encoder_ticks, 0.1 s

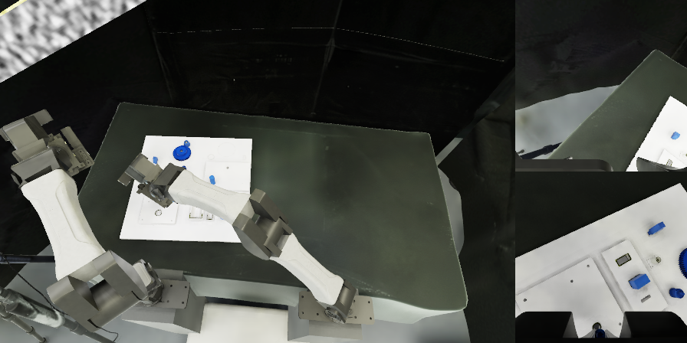R joints 65 142 128 -44 8 -3, 266 254 51, 35 41 -85, 88 -44 15, 10. L joints 41 69 69 -44 0 -1, 240 456 234, 55 48 -68, 66 -75 1, 72. Camera -118 -25 899, 51 2 -86, 7 -100 3
2784,3669,3499,1549,2141,2011,10,2510,2831,2838,1550,2043,2038,72

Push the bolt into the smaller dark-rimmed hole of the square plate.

2786,3668,3496,1551,2141,2015,0,2510,2831,2838,1550,2043,2039,74
